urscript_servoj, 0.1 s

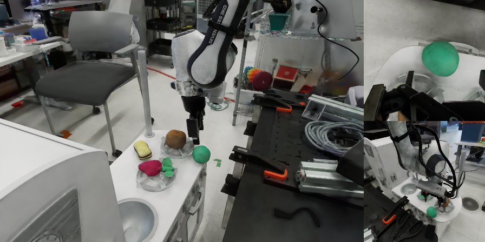R joints -21 63 7 -101 -21 153 -10, 529 -115 102, -17 0 -99, -23 97 4, 87. Camera 291 522 598, 36 -76 -54, -90 -43 0
servoj([-0.3588, 1.0970, 0.1233, -1.7691, -0.3714, 2.6789, -0.1767])
rq_move(2)

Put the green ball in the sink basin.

servoj([-0.3605, 1.1319, 0.1233, -1.7444, -0.3736, 2.6904, -0.1784])
